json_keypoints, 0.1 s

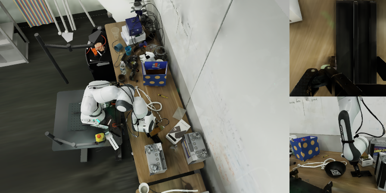R 509 -185 8, 16 -30 -94, -89 -46 0, 65. Camera 378 -762 1980, 3 46 -89, 100 -8 0
{"arm": {"points": [489.6, -148.4, 120.8, 546.7, -165.2, 8.2, 471.5, -204.7, 8.0]}}

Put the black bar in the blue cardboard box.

{"arm": {"points": [488.3, -148.3, 124.3, 528.0, -174.2, 11.7, 487.8, -195.3, 11.6]}}
